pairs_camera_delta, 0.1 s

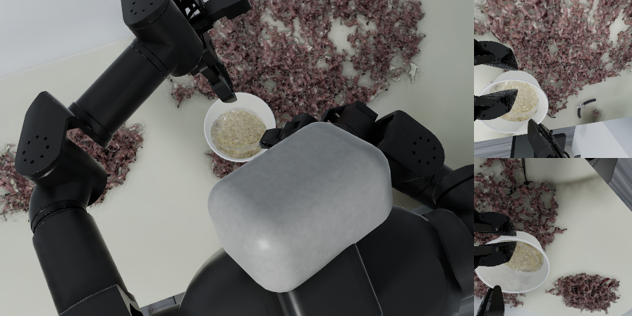R 60 -22 1048, -49 8 87, -73 -59 -35, 8. L -13 -135 1059, 44 47 76, 22 77 -60, 32. Camera 1162, 0 -18 -98

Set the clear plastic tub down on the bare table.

R: position x=+0 y=+0 z=+0 rotation rx=+0.0 ry=+0.0 rz=-0.1 grip=-8 | L: position x=+8 y=+9 z=+15 rotation rx=-0.7 ry=+0.3 rz=+0.0 grip=-5
